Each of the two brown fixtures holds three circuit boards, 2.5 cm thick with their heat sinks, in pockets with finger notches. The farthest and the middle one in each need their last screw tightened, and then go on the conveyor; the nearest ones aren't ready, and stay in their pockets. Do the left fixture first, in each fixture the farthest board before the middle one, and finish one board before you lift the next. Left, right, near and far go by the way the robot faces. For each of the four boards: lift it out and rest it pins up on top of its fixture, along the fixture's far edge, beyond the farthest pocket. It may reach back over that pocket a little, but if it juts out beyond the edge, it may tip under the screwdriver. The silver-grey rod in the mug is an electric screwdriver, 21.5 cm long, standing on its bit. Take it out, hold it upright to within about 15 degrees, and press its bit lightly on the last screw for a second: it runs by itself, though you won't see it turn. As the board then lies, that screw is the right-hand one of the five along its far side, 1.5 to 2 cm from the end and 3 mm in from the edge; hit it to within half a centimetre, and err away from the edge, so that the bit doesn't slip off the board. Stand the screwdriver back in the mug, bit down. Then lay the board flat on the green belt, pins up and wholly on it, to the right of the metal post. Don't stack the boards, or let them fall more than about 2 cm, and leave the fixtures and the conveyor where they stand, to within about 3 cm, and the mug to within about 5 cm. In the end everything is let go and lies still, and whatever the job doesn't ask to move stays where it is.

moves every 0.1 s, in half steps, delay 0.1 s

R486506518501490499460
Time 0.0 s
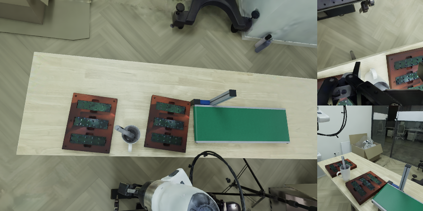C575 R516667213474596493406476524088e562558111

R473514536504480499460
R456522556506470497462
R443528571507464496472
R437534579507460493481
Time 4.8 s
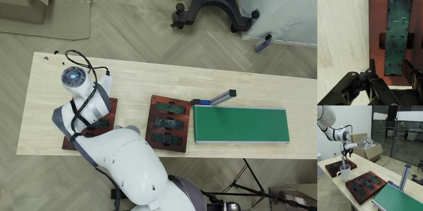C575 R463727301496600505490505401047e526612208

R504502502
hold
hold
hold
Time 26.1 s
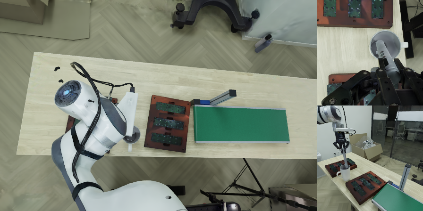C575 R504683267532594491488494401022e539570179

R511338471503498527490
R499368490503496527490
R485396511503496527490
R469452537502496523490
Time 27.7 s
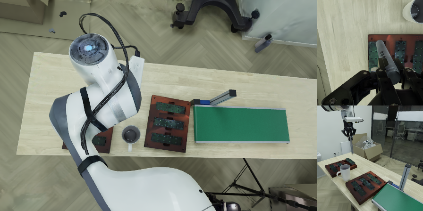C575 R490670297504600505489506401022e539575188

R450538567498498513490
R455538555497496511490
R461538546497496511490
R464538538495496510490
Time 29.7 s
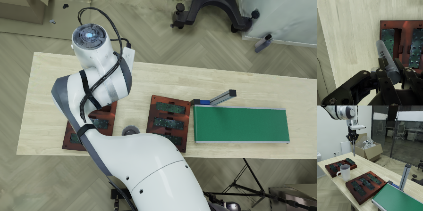C575 R483683308499600504490504401022e535590200

R501494499
R502496496
R502498496
R502500496
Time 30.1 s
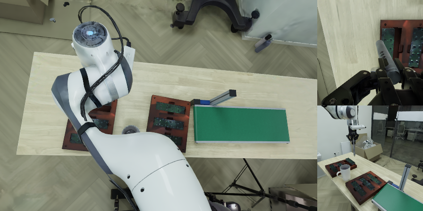C575 R483682308498600503490503401021e535590200

R502500496
R502500496
R502500496
R502500496
R502512493499500499490
R502522490496500498490
R503530489
R502526493
R500524494496500498490
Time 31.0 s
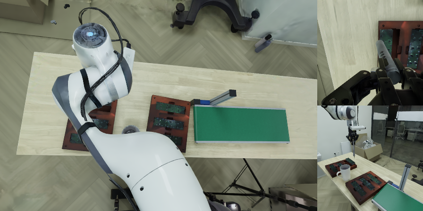C575 R483684307499600501490501401021e535591200

R500522494
R500522494
R500518497
R499516499
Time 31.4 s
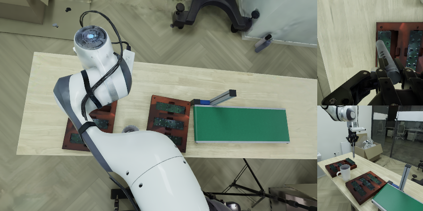C575 R483687306500600500490500401021e535592201

R499516499499500499490
R499514499
R499514499
R499510499
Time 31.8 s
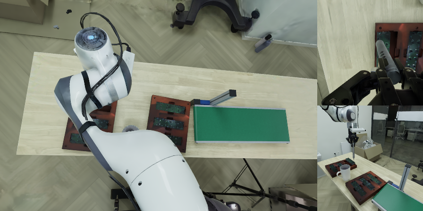C575 R484689306500600499490499401021e535592201

R499508501
R499506501
R499504501
R499504501
R499504501
R499504501
R499504501
hold
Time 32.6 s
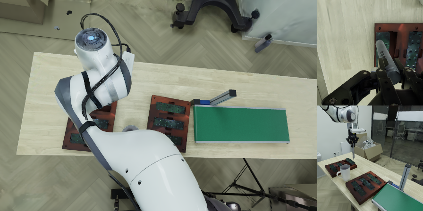C575 R483689305500600499490499401021e535593201

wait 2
R501500504
R501500504
R501496504
R500494506
R500492506
R501488507
R500490506
R500492503
R501496501
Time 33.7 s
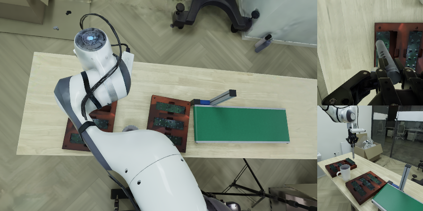C575 R483689305500600499490499400021e535593201

R500498500
R501500499
R501502499
hold
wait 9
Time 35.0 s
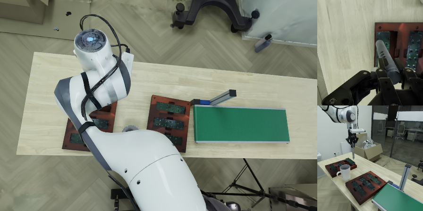C575 R483690305500600499490499401021e535593201

hold
R503494500
R501492501
R501488501
R501486501
R501490501
R503494500
R504498499
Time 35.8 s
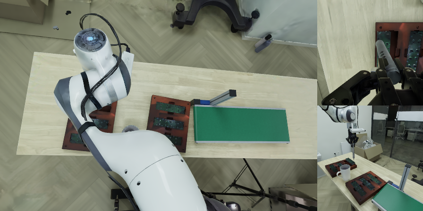C575 R483689306500600500490500401021e535592201

R503502497
R503504497
R502506496
R503504497
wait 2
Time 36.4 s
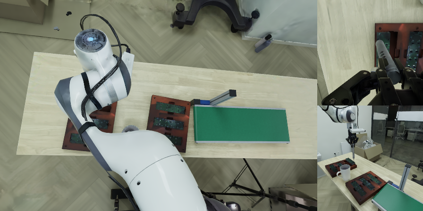C575 R484690305500600499490499401021e535592201

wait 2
R500502500
hold
R500504500
R500506500
R501506499
R500506497
R500506497
R502508496
R502508496
R502508496
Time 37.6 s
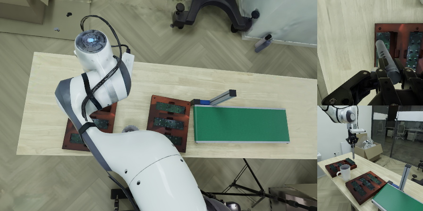C575 R484690305500600499490499401021e535592201

R500508497
R500508497
R500508497
R500508497
R500508497
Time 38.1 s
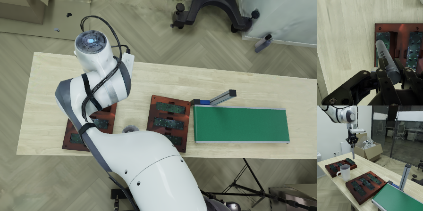C575 R484690305500600500490500401021e535592201

R500508497
R500508497
R500508497
R500508497
R500508497
R500508497
R500508497
R500508497
R500508497
R500508497
R500508497
R500508497
R500478497
R500448497
R511410485494500500490
R521376473494500500490
R539378451492500500490
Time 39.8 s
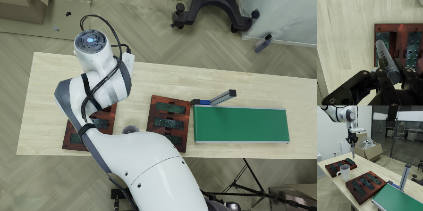C575 R484685304501600499490500401021e536589199

R551396434489500502490
R561424415486498502490
R544450427487498504490
R542458421487496506490
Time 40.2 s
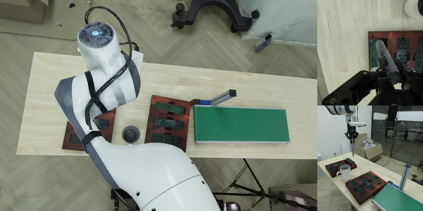C575 R493675297503600497488497401021e539581193

R542458418487496506490
R547454412487496506490
R533454432490496507490
R534450428491496508490
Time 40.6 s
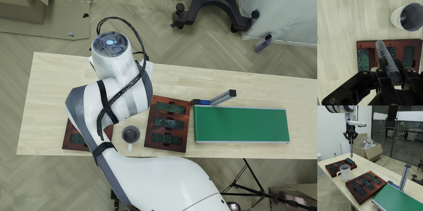C575 R500674288503600492488492401021e543574187

R534450428491494508490
R536450427488494508490
R531452436491496508490
R525452442491496508490
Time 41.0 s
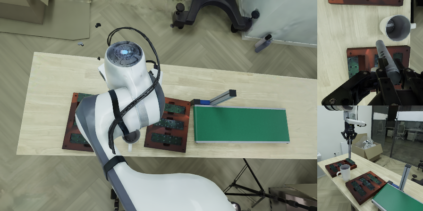C575 R507671279503599488488488401021e546568181

R516456450493496507490
R512458457493496507490
R507458464494494508490
R504460469494494508490
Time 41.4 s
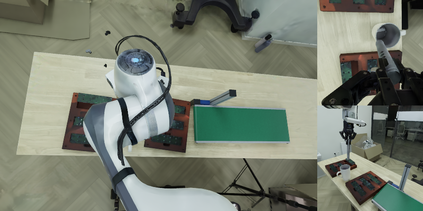C575 R511670274503599486488486402021e548565176

R503460473494496508490
R497460481495496507490
R495460483495496507490
R495460483495496507490
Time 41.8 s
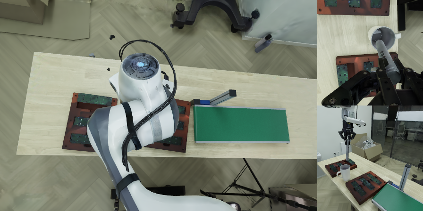C575 R513669271503599485488485402021e549564174

R498462483494496508490
R496462487497496508490
R493462490497496508490
R489462494497496508490
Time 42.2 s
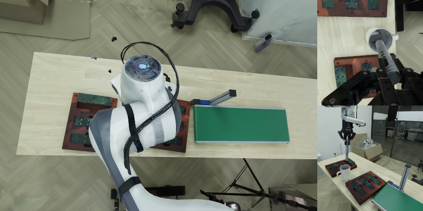C575 R514669269503599484488485402021e550563173

R487464495497494508490
R486464497497494508490
R486466497497496508490
R489468499498496507490
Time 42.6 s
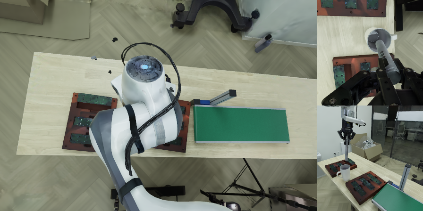C575 R514668268502599483489484402021e550563172

R491474502
R494486505
R495496507
R497504506
